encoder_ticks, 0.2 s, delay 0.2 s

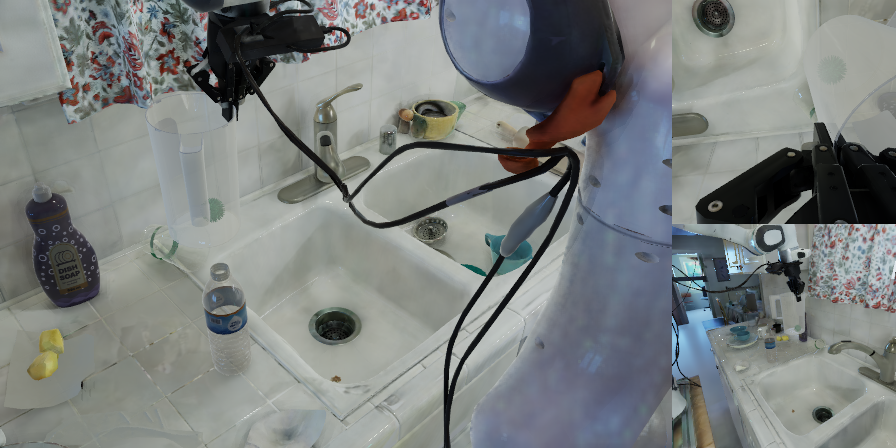R joints -13 3 7 -104 2 120 0, 638 -56 356, 21 2 -98, 11 99 4, 4. Camera -95 393 764, 60 -54 -59, -67 -74 0
1899,2081,2132,866,2074,3417,2053,4

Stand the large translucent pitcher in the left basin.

1866,2046,2098,823,2096,3423,1980,0
